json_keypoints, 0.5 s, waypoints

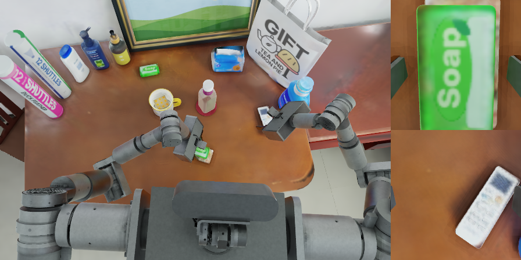R 408 -206 141, 32 38 -87, 76 -65 0, 78. L 305 43 42, -9 -32 -94, -96 26 0, 66. Camera 4 39 1196, 32 2 -95, 5 -100 0
{"right": {"points": [369.1, -251.3, 245.0, 370.3, -173.9, 141.0, 445.0, -237.3, 140.9]}, "left": {"points": [316.3, 82.0, 155.3, 263.7, 54.6, 42.5, 346.6, 31.9, 42.2]}}

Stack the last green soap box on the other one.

{"right": {"points": [369.1, -251.1, 245.1, 370.4, -173.9, 141.1, 444.9, -237.1, 141.0]}, "left": {"points": [341.8, 105.6, 192.6, 290.5, 77.3, 79.4, 374.5, 57.2, 79.2]}}
